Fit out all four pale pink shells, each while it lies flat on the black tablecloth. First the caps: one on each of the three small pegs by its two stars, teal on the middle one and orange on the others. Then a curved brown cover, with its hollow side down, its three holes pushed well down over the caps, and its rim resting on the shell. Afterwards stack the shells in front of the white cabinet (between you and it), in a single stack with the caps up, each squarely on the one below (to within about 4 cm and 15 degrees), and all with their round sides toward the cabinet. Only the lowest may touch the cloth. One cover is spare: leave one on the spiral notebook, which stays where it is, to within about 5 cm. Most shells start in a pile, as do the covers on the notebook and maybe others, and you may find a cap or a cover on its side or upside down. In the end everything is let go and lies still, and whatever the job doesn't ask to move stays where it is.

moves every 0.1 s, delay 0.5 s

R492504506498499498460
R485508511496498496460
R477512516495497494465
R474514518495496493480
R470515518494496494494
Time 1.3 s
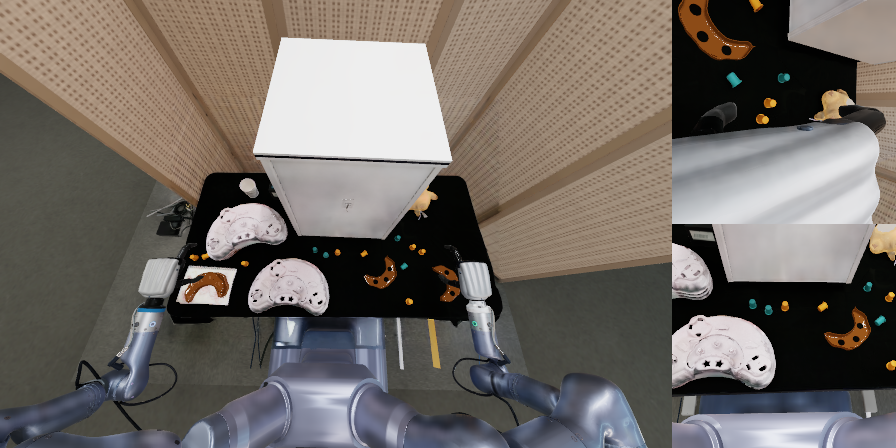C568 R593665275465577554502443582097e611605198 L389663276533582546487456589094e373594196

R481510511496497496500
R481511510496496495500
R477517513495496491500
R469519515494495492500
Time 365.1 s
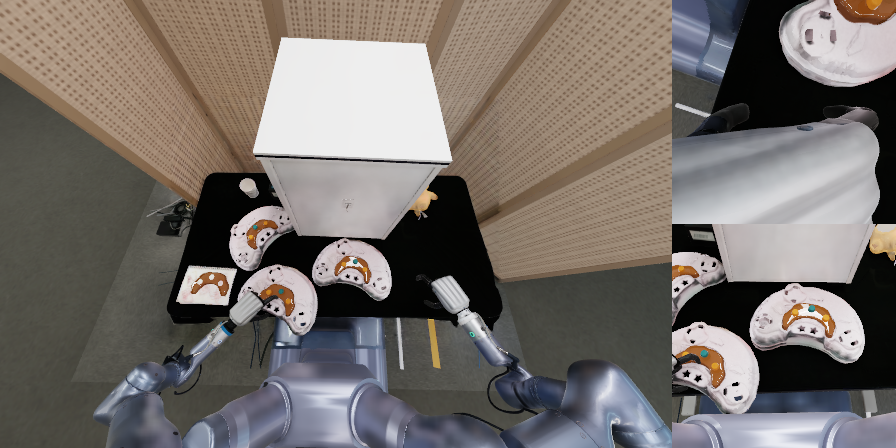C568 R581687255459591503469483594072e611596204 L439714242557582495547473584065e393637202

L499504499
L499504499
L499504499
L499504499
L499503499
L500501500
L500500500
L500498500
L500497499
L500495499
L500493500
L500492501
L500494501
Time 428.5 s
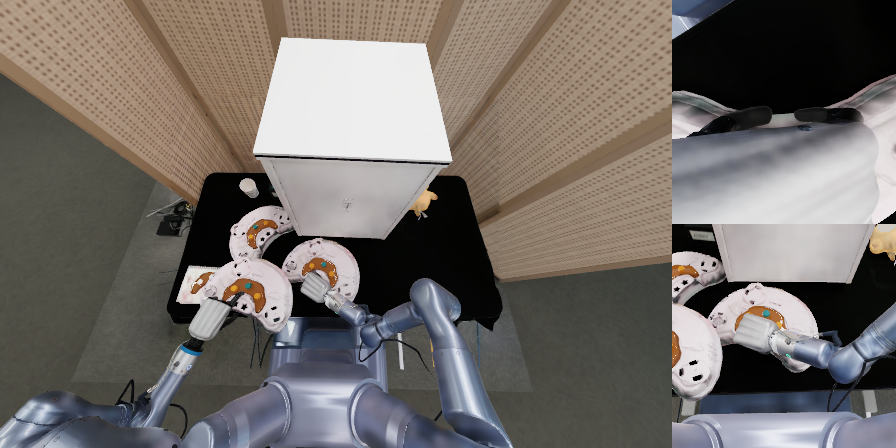C568 R482711259501600502410500545021e560620244 L418686243533591524525467591066e376611197

R501498505
R501499504
R501499503
R501498503
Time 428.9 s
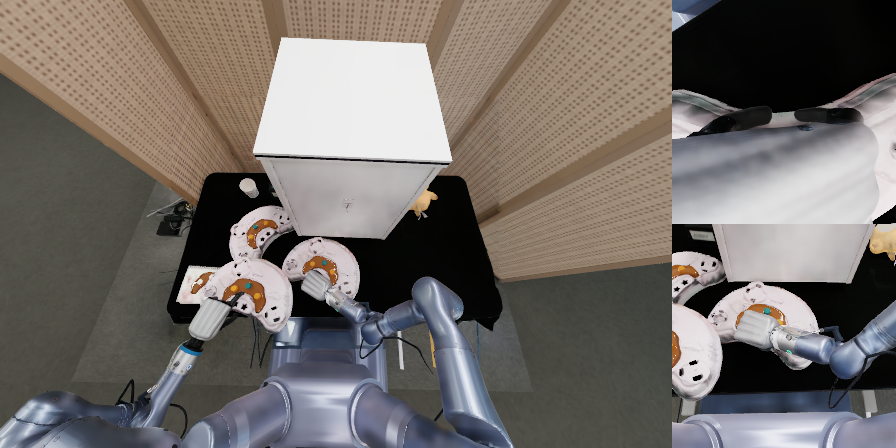C568 R483710261501600501411500545021e560619245 L418686243533591524525467591066e376611197

R501498504
R501499503
hold
hold
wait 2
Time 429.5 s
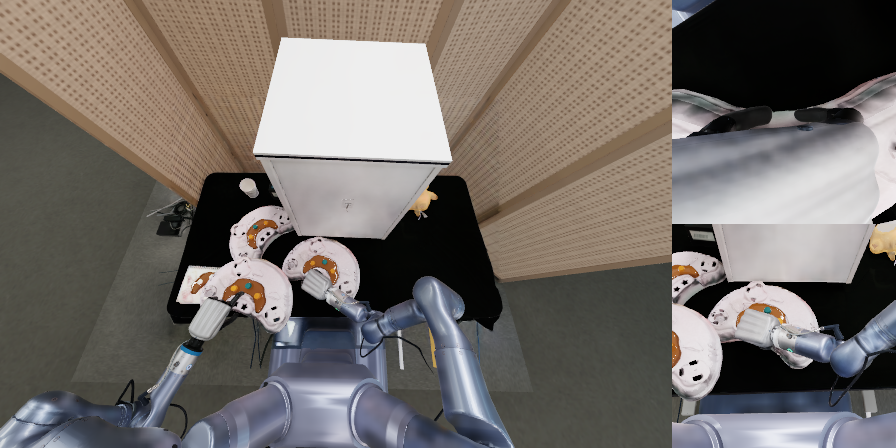C568 R483710262501600502411500545021e560618245 L418686243533591524525467591066e376611197

R498496495
R496493489
R496493488
R498495490498500501500
R512487493496503504500
R525479493494505507500
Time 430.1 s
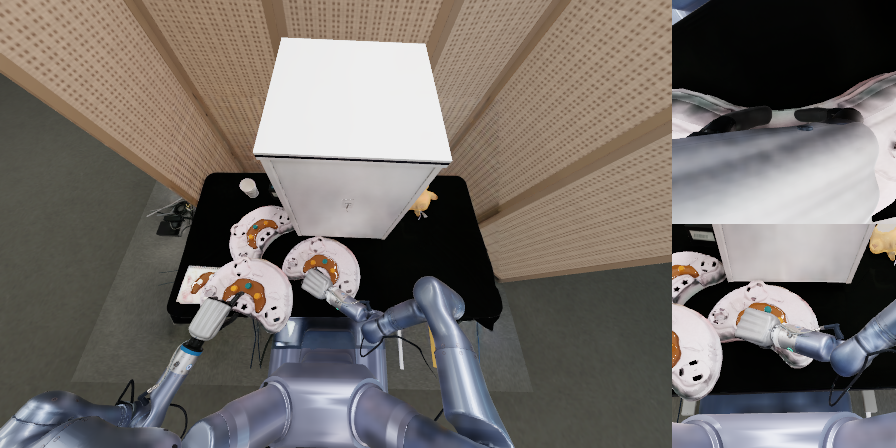C568 R483709262501600502411500545021e561618245 L418686243533591524525467591066e376611197

R533482497494507507500
R534487499495507505500
R534489500495506504500
R520493499497503503500
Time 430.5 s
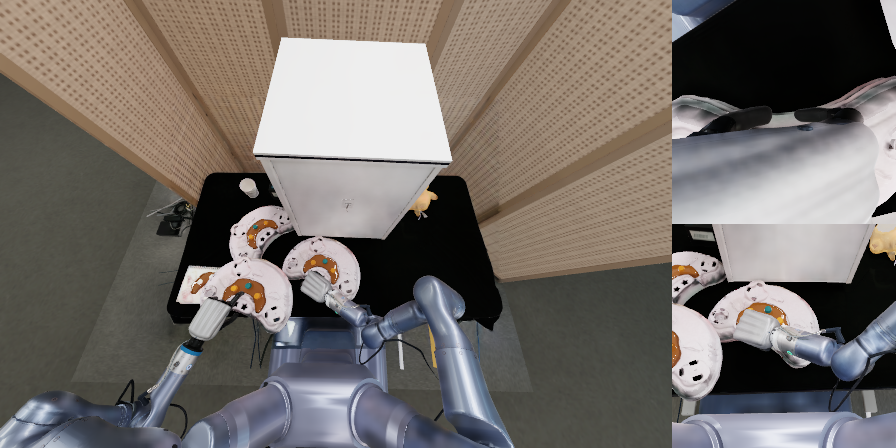C568 R484706259500600501411499547021e562617245 L418686243533591524525467591066e376611197

R521496499498503502500
R528495497496505503500
R536495500496506502500
R521497499498503501500
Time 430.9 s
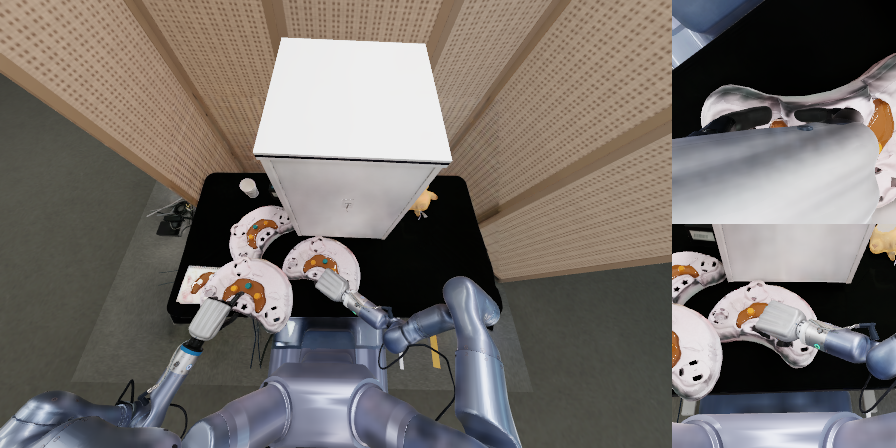C568 R497699259490599494417495556021e576612243 L418686243533591524525467591066e376611197

R521497498499503501500
R528496496497504502500
R537497498497505501500
R522498498499503501500
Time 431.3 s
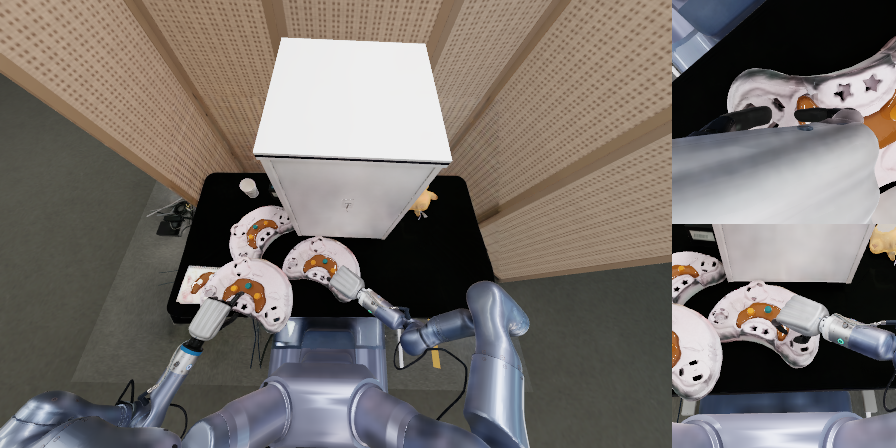C568 R508696260486599491422494562021e585608239 L418686243533591524525467591066e376611197

R522498497499503500500
R528496495498503501500
R536497495498504501500
R522499496
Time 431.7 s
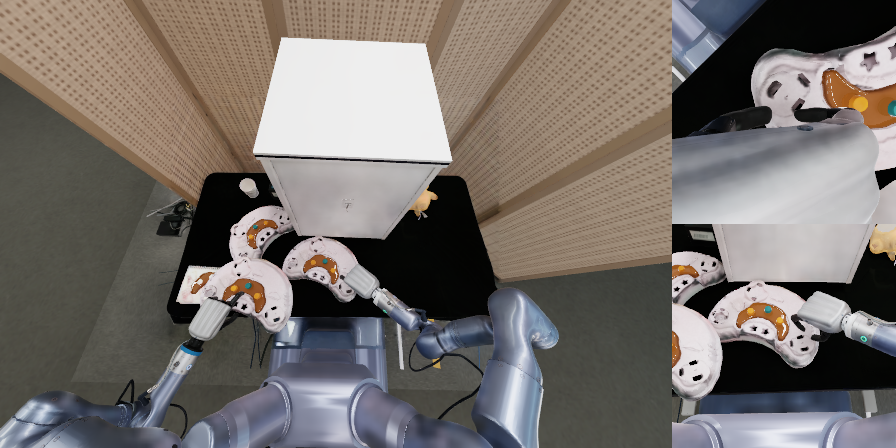C568 R519695261483598490426494567021e592603235 L418686243533591524525467591066e376611197

R522498495499502500500
R528495493498503501500
R533497494498504500500
R522498495
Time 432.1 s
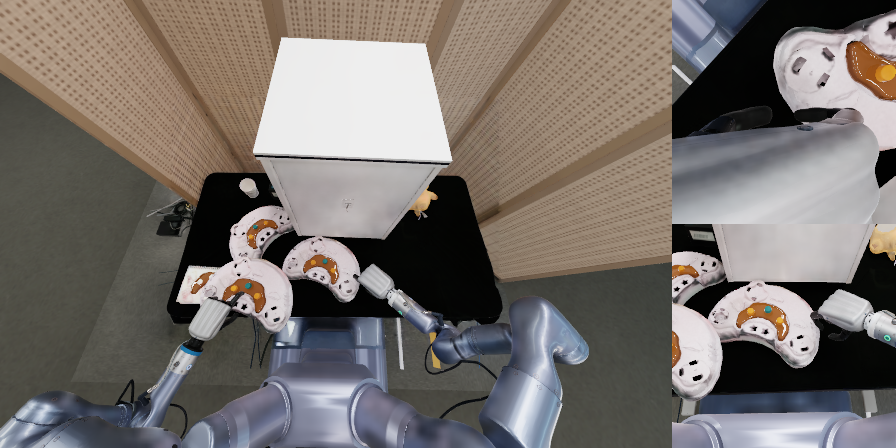C568 R531693260481597489430494571021e597599230 L418686243533591524525467591066e376611197

R517499494499501500500
R515498493499502501500
R515499494
R511499495
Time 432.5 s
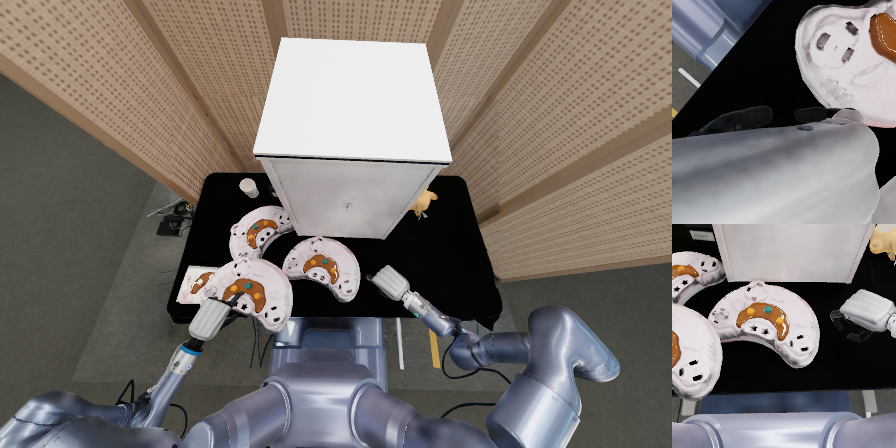C568 R542691259479597488434495575021e601594226 L418686243533591524525467591066e376611197

R509499495
R507500495499501500500
R506500496
R506500496
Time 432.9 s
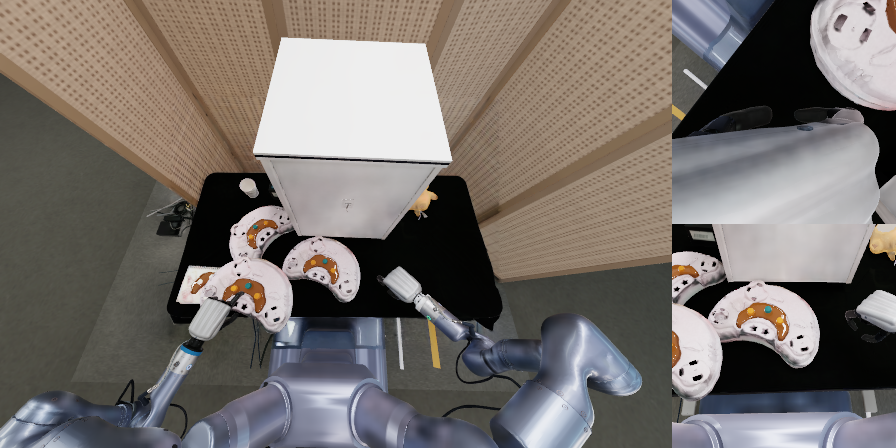C568 R550690258478597489436495577021e604592223 L418686243533591524525467591066e376611197

R506500496
R505500496499501501500
R502500496
R500501497
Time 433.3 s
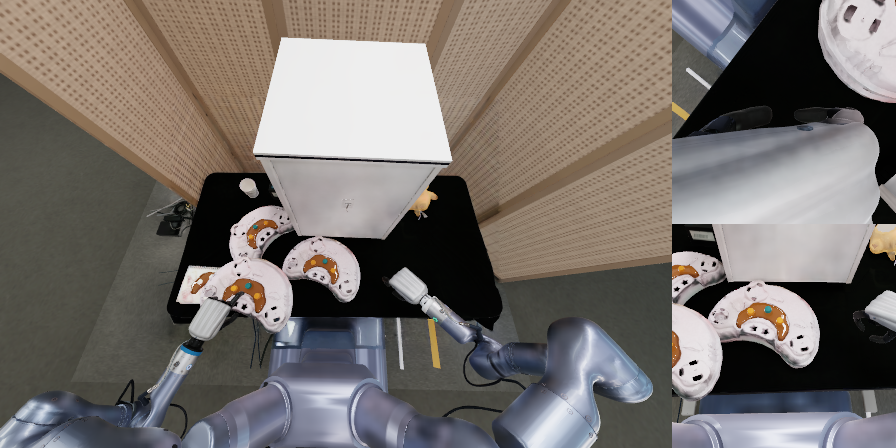C568 R554690257478597489437495577021e604591221 L418686243533591524525467591066e376611197

R499501497
R499501497
R498501497
R498501497
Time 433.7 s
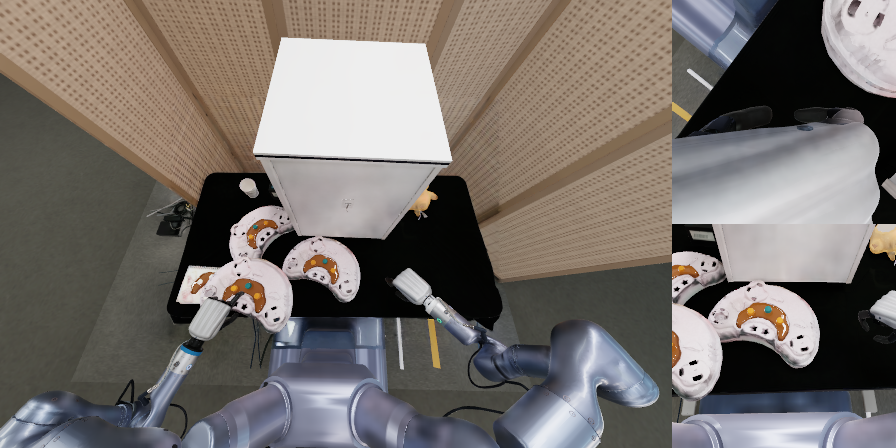C568 R556689256477597489438494578021e605590220 L418686243533591524525467591066e376611197

R499501498
R499501498
hold
hold
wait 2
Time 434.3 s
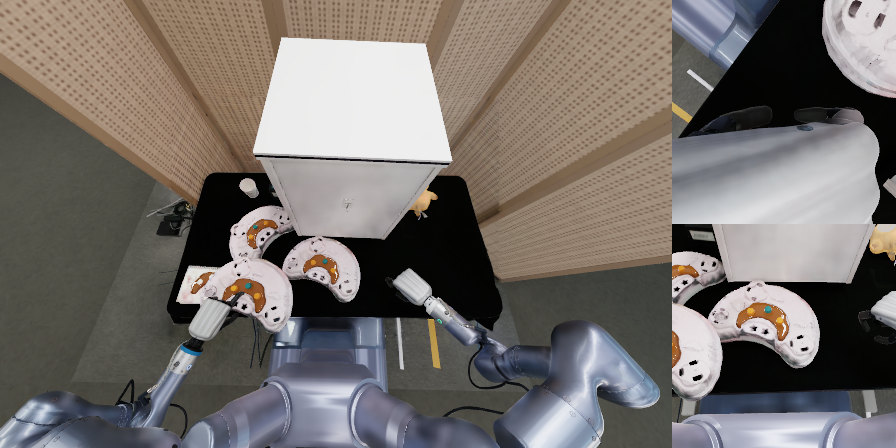C568 R556689256477597489438494578021e605590220 L418686243533591524525467591066e376611197

L503500501
L506500502
L516500505501500499490
L524499507502501499490
L532499508503502498490
L535499510503502498490
L527499507502501497490
L527499508502501498490
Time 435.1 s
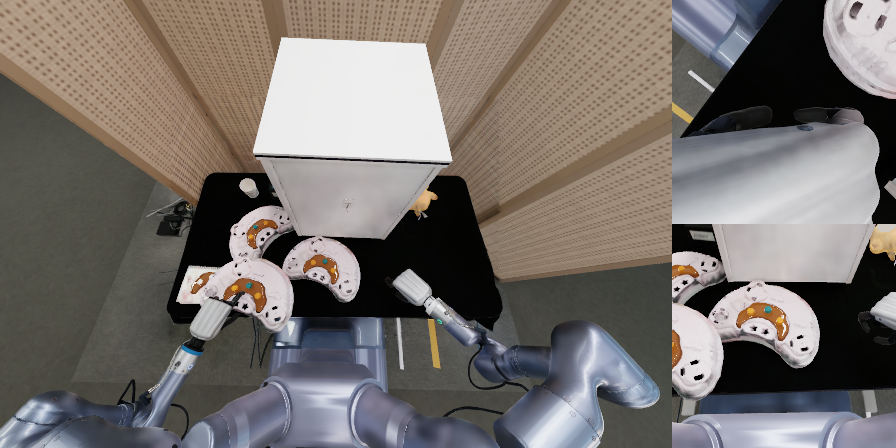C568 R556690256477597488438495578021e605590220 L420686244533591525525466591066e376611198

L532500510503501499490
L528499507502501497490
L526500508501501498490
L531500511500502500490
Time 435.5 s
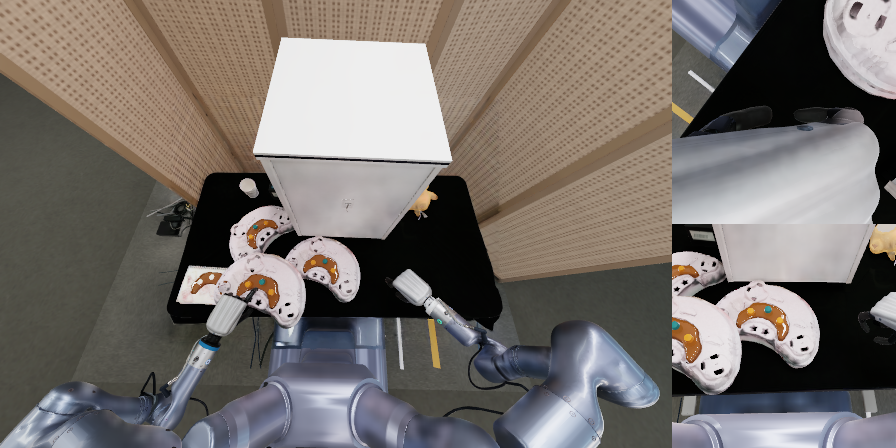C568 R556690256477597488438495578021e605590220 L431686247535590528526462589066e378616199

L529499509
L528500509
L532501511500502499490
L528499508500503498490
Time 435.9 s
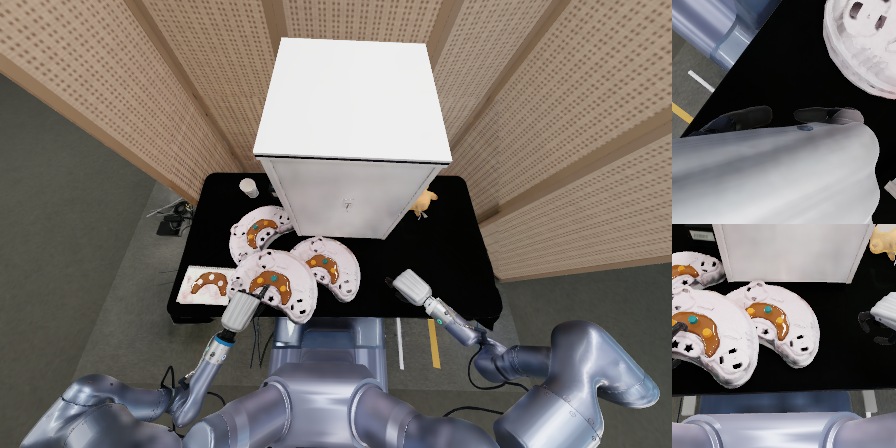C568 R556690256477597488438495578021e605590220 L441686250536588531526459588066e381622201

L527499509
L532500512500502500490
L529499509499503498490
L527499509
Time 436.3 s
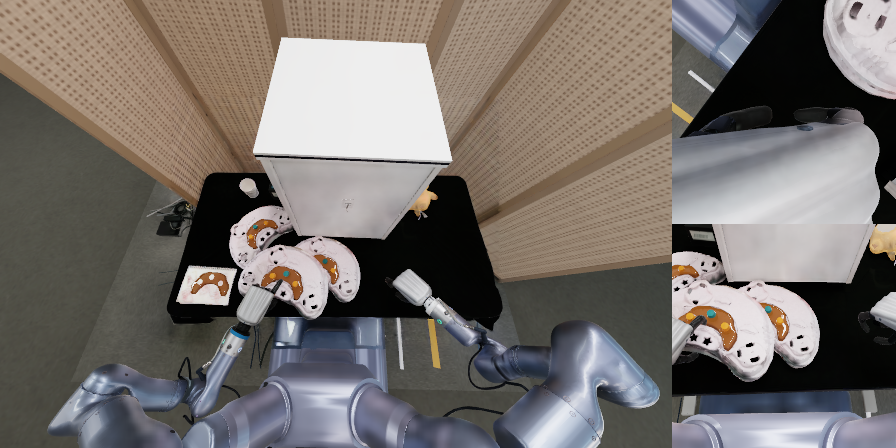C568 R556690256477597488438495578021e605590220 L452686254536588530528459587066e384626204

L532500512500502500490
L529499508
L524502507
L522505507500501499490
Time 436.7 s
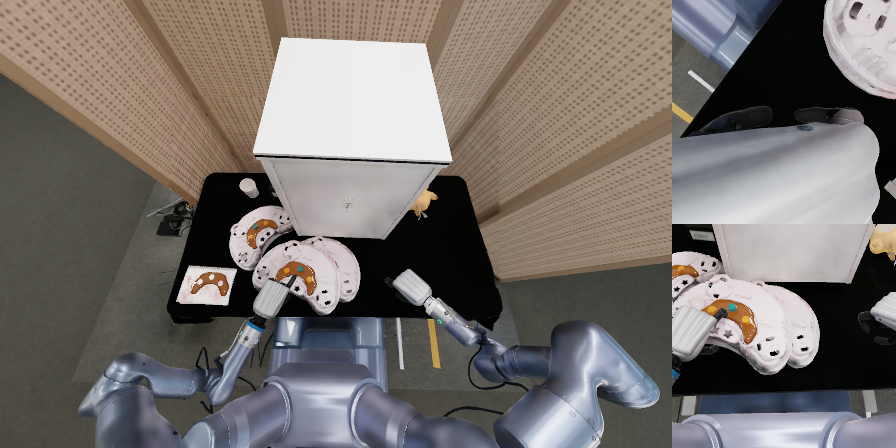C568 R556690256477597488438495578021e605590220 L464686259537588529530459586066e389630208

L522504506
L513502504
L509504503
L507507503500501500490
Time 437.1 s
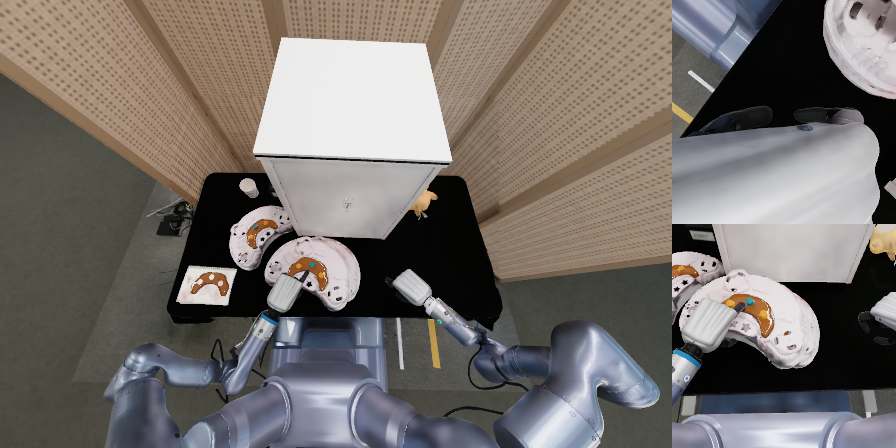C568 R556690256477597488438495578021e605590220 L474686263538588528531459586066e394634212

L508508502
L507506503
L507505502
L505505502
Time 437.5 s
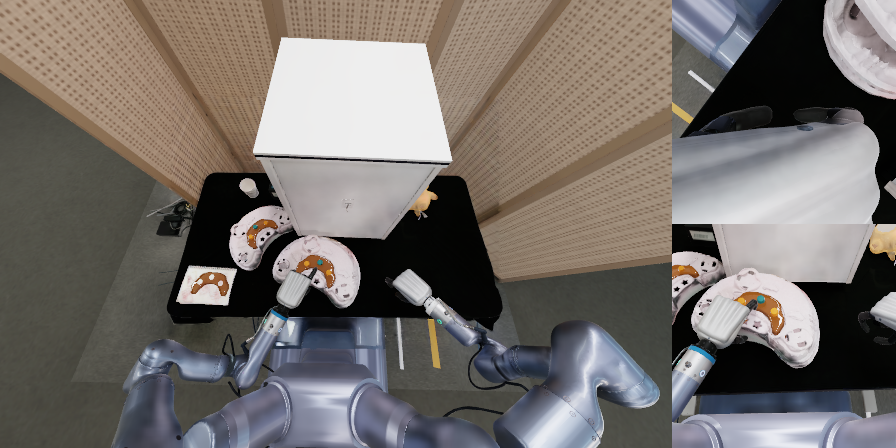C568 R556690256477597488438495578021e605590220 L480688265539588528531459586066e399637213

L504506501
L504505501
L504502500
L503500499
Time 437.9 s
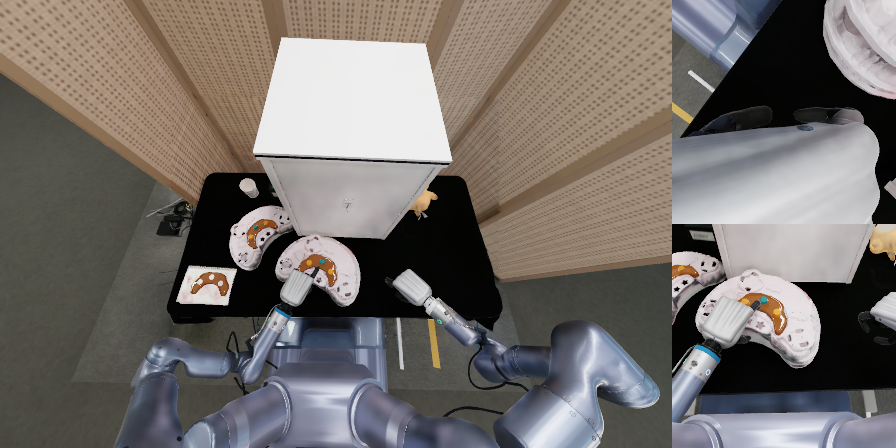C568 R556690256477597488438495578021e605590220 L481691266539588528532459585066e401639214

L503500499
L503500499
L503499499
L503499499
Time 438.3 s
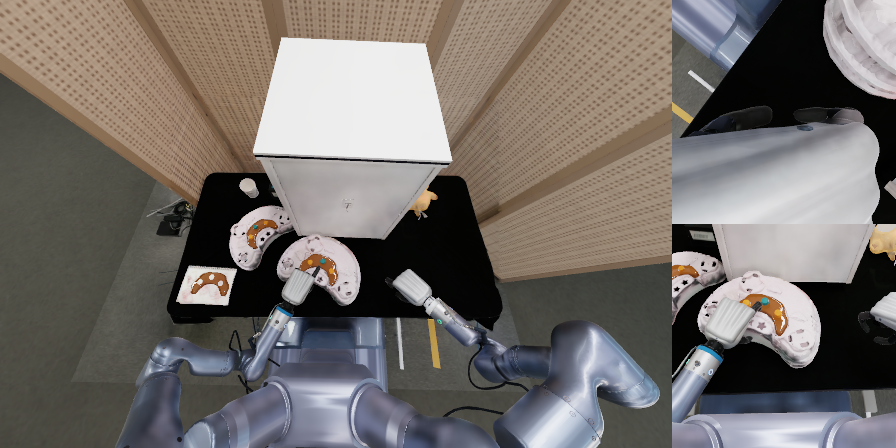C568 R556690256477597488438495578021e605590220 L482694267538588528532459586066e402640214

L502499499
hold
hold
hold
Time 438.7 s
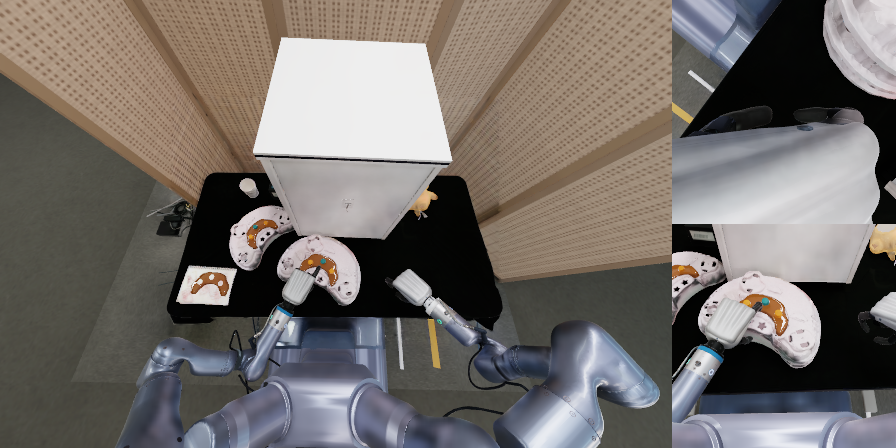C568 R556690256477597488438495578021e605590220 L482694267539588528532459585066e403640214

hold
L500504500
L501508500
L500507500
L500505500
L499507500
L500507500
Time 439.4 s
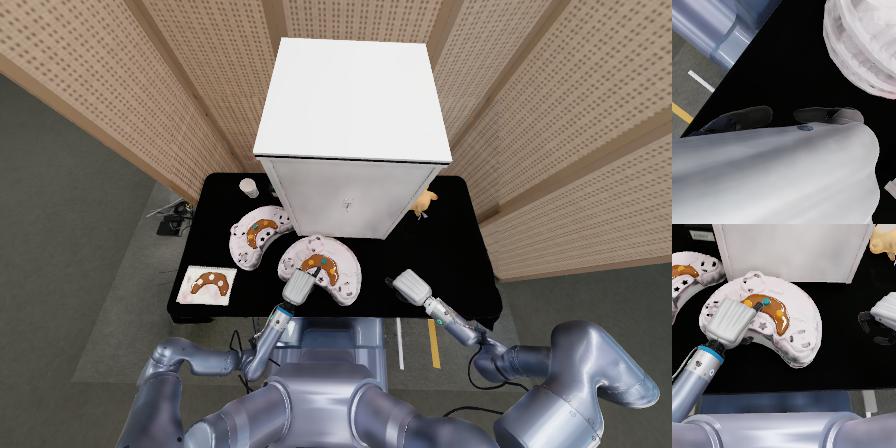C568 R556690256477597488438495578021e605590220 L483694267539588528532459585066e403640214

L499507500
L499507500
L499506500
L500503500
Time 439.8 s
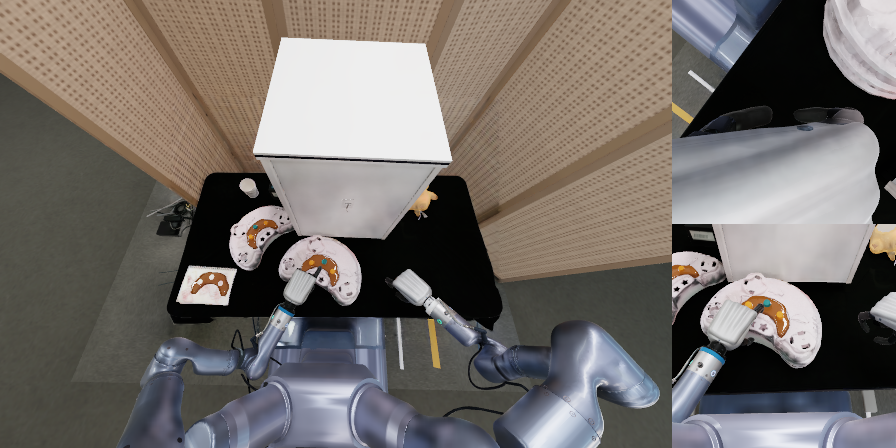C568 R556690256477597488438495578021e605590220 L483696267539588528532459585066e404641214

hold
hold
hold
hold
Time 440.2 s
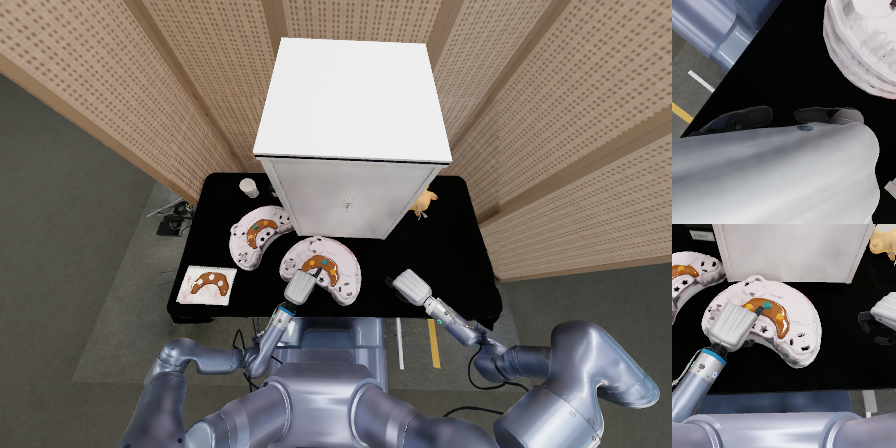C568 R556690256477597488438495578021e605590220 L483699267539588528532459585066e405642213

hold
hold
L500501502
L500501504
L501502504
L501502502
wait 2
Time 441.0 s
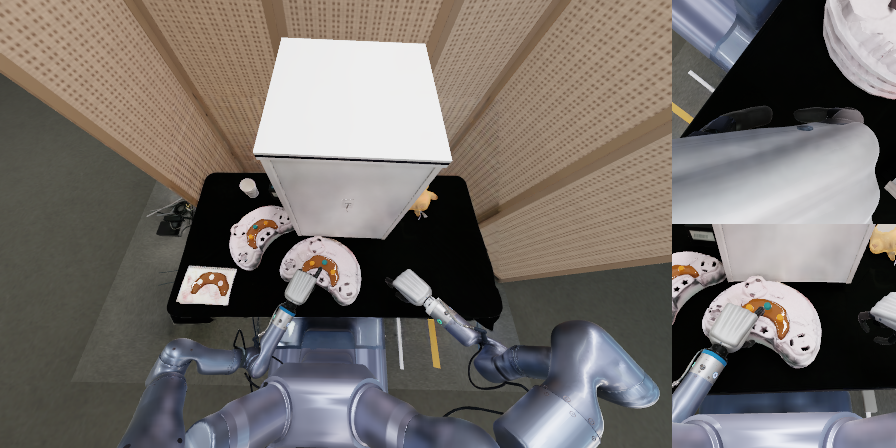C568 R556690256477597488438495578021e605590220 L483699267539588528532459585066e406643213

hold
hold
L500500501500501501515
L500500501500501500515
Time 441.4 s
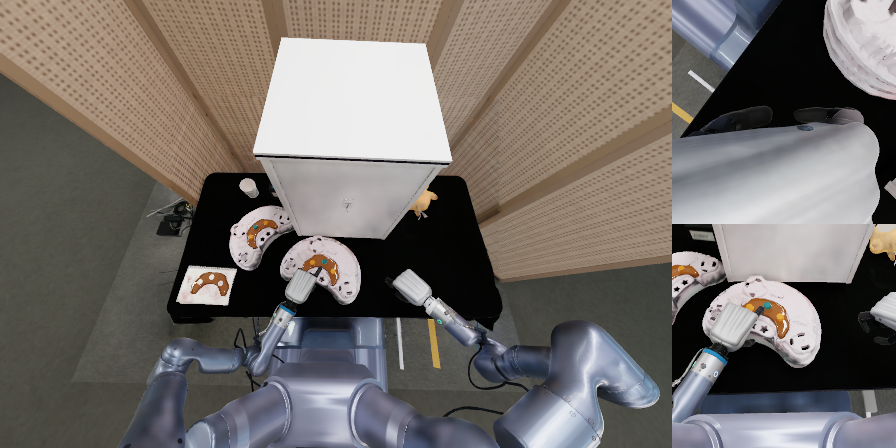C568 R556690256477597488438495578021e605590220 L483700268539588528532459585066e406643213

L500500500500500500511
hold
hold
hold
L499489499
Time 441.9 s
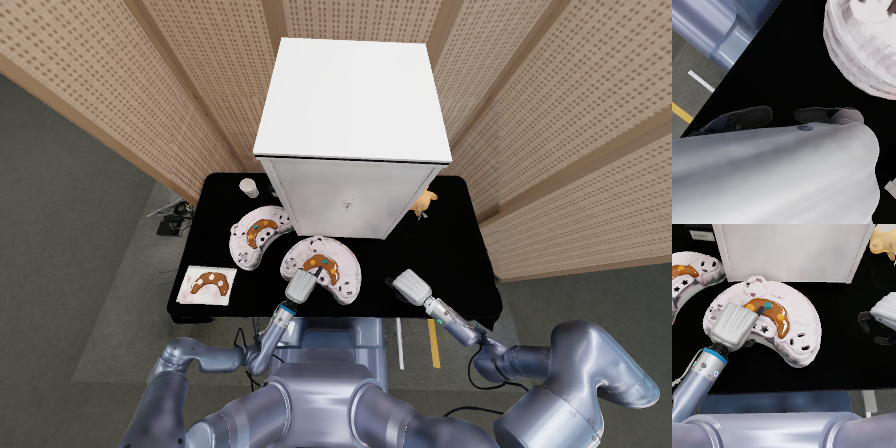C568 R556690256477597488438495578021e605590220 L483700268539588528533459585068e406643214

L499477498
L495477502500499499500
L492482504499498499500
L483485512499494498500
L476486518499492496500
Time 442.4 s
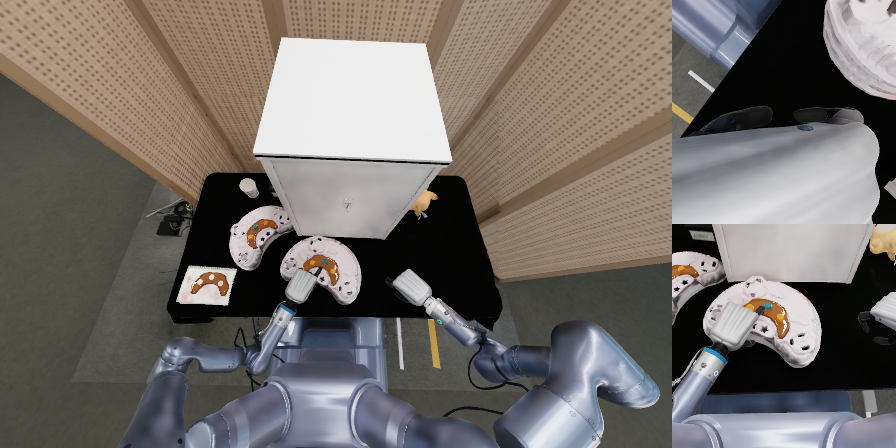C568 R556690256477597488438495578021e605590220 L483699268539588528533459585070e405642214

L472488520499491497500
L471493520498490497500
L471497522498490497500
L470498523498490498500
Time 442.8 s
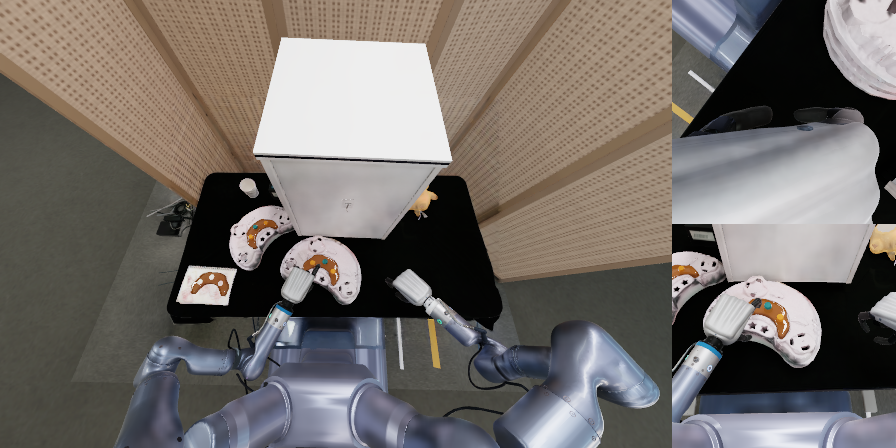C568 R556690256477597488438495578021e605590220 L481691269540588528530459586070e401638215

L481499514499494499500
L482502514498493499500
L476504519498491498500
L470504523498489498500
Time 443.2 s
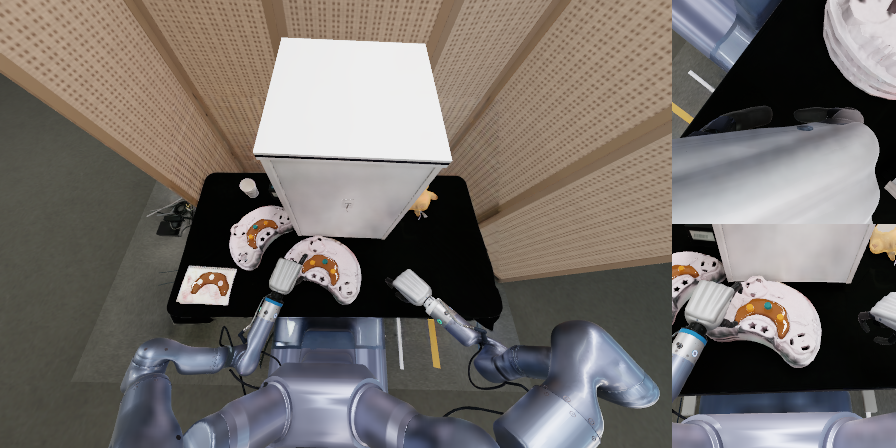C568 R556690256477597488438495578021e605590220 L471687277541586531516460590070e397635214

L481504514498493500500
L482505514498493500500
L477508519497491499500
L473508522497489499500
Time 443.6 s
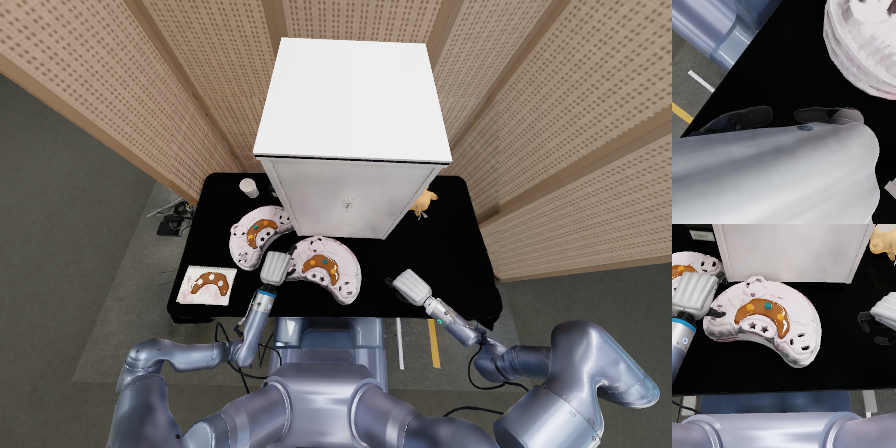C568 R556690256477597488438495578021e605590220 L462687284540586533504462593070e395634214

L485505513499493500500
L485507513498493500500
L479511518497490500500
L475511521497488500500
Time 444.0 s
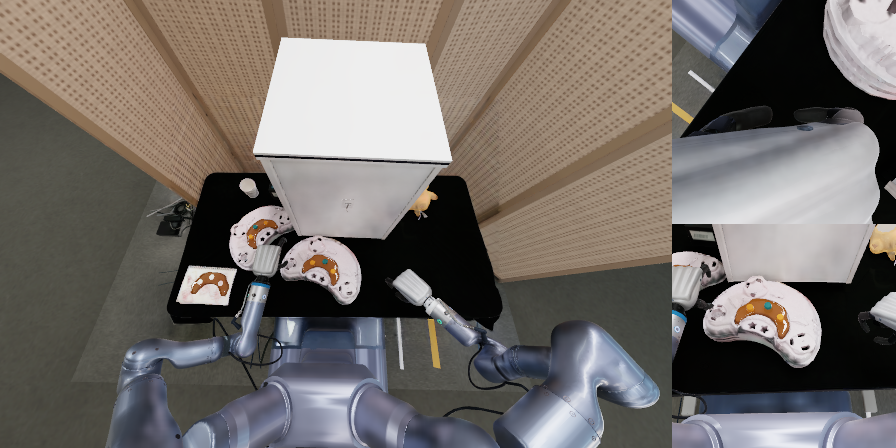C568 R556690256477597488438495578021e605590220 L452689291536586535492465593070e395633214

L479513519497487500500
L478515519497486500500
L483513515497489500500
L483513513497488501500
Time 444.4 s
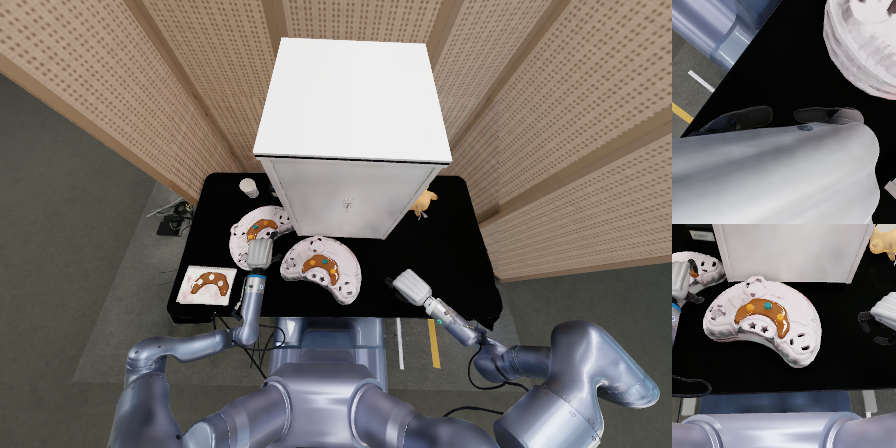C568 R556690256477597488438495578021e605590220 L443692298532587537479468593070e397634215

L484515513497487502500
L488512510497489501500
L492511507498490501500
L492511505498490502500
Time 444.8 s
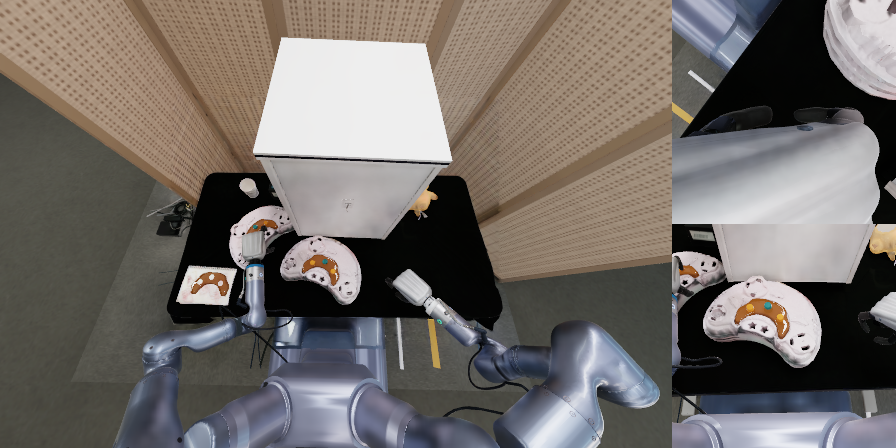C568 R556690256477597488438495578021e605590220 L433698306524589538462472588070e402637218

L495510503498491502500e522501514
L496507504498493502500e519498514
L499504503499497502500
L500504501500497500500
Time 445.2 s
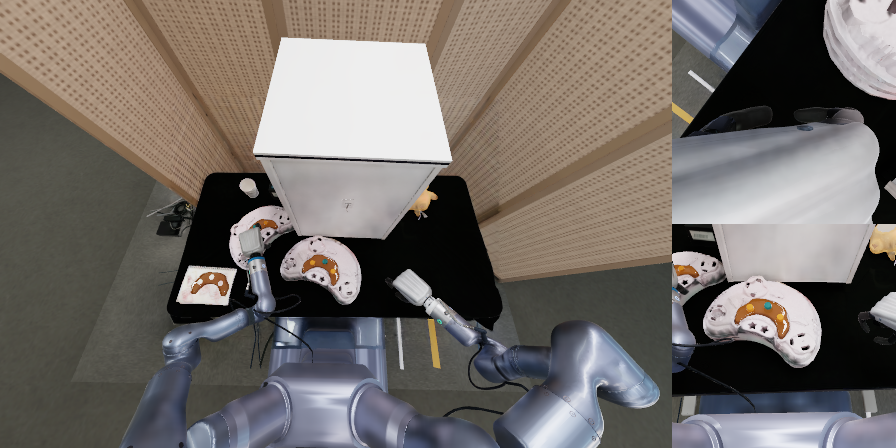C568 R556690256477597488438495578021e605590220 L426703311515591538448475582070e410640221

L500506500499497501500
L500507500499497501500e514498508
L500507500499496501500e515497509
L499506500499497502500
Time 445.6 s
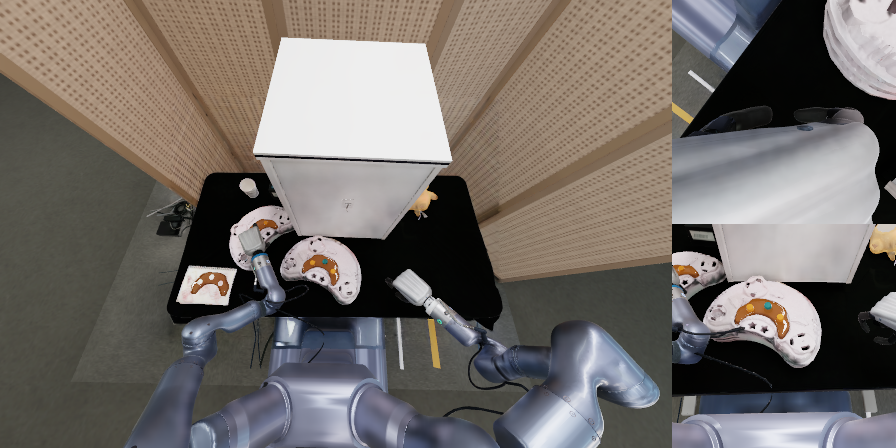C568 R556690256477597488438495578021e605590220 L423707312508592537439475576070e418641225

L502503500
L502501501
L502500501
hold
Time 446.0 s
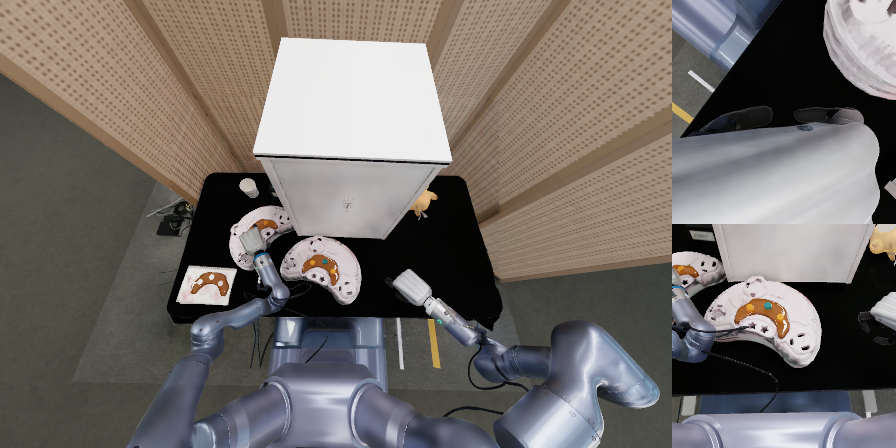C568 R556690256477597488438495578021e605590220 L422709312506593537436475573070e423642227

hold
L501502500500499500509
L501504500500499500509
L502506500500500499506
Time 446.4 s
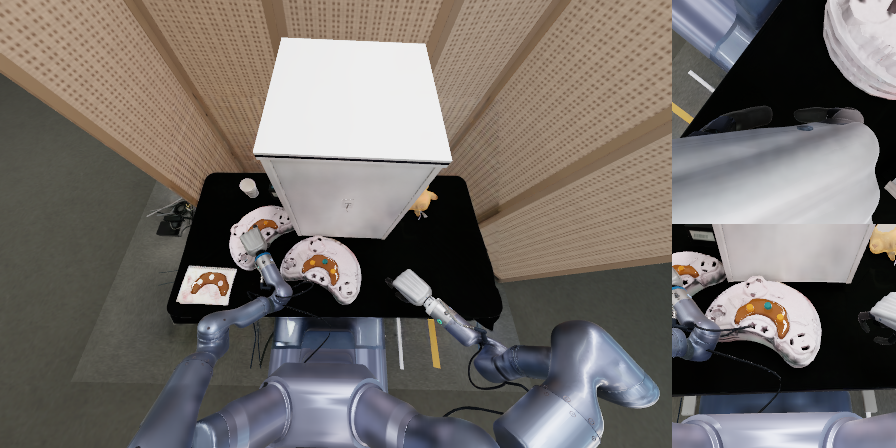C568 R556690256477597488438495578021e605590220 L422710312504593536435475572070e426642228

L502507500
L501505500
L502505500e507497505
L501505501e508497506
L501506500
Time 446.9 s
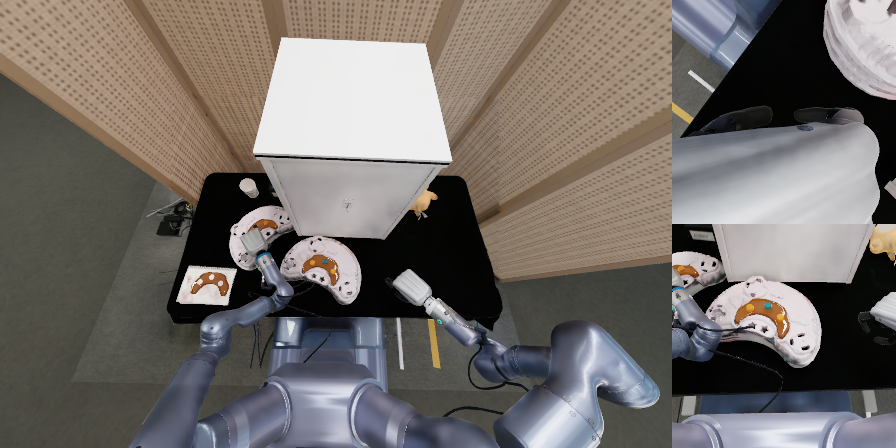C568 R556690256477597488438495578021e605590220 L422712312504593536434475571076e428642228

L502507499
L502507498
L502505498
L502504498
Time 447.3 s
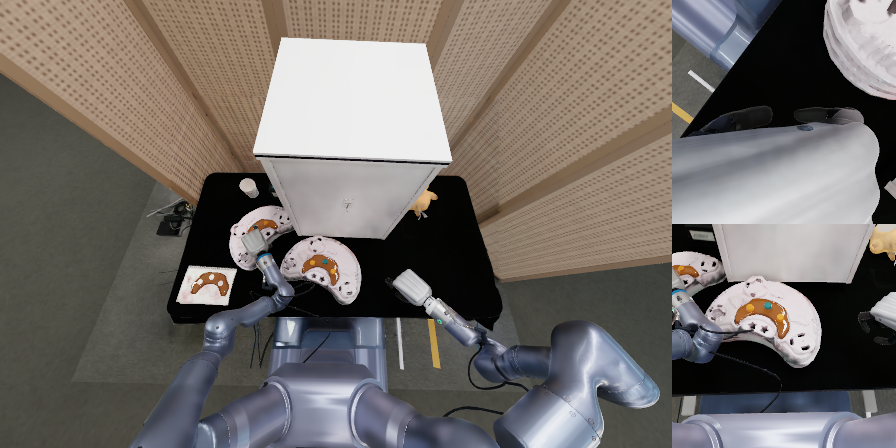C568 R556690256477597488438495578021e605590220 L422713312504593537434474571077e430642228

L502504498
L502504498
L502504498
L502504498
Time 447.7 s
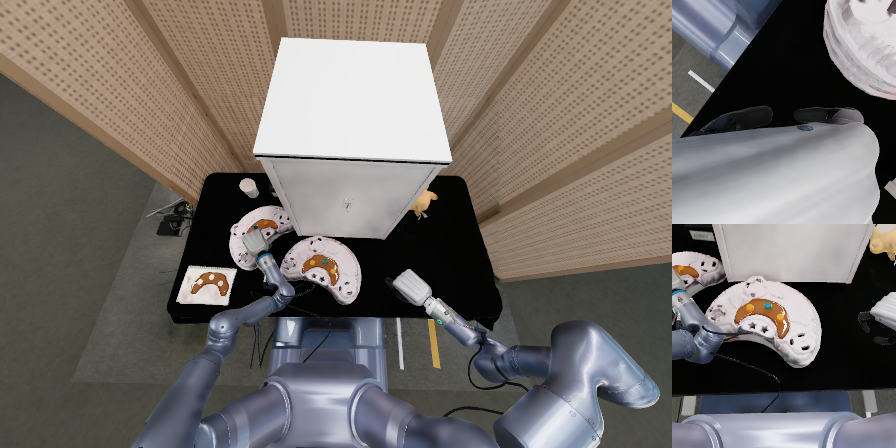C568 R556690256477597488438495578021e605590220 L422714312503593538434474571077e432642229

L502504498
L502504499
L502504499
L502504498
L502504498
L502504499
L502504499498500499460
L502504498498500499460
L502505497498500499460
L500504497499499499460
L501504497499500499460
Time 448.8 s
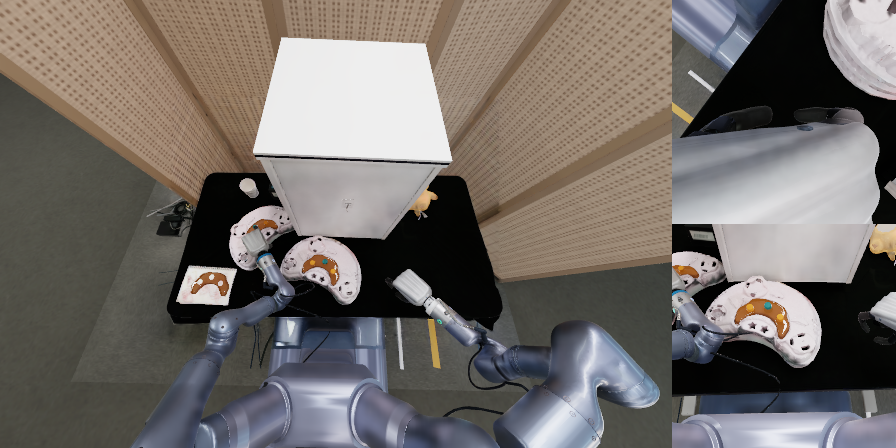C568 R556690256477597488438495578021e605590220 L422714312503593538434474571077e432642229

L501504497499500499460
L500504497
L500504497
L501504497
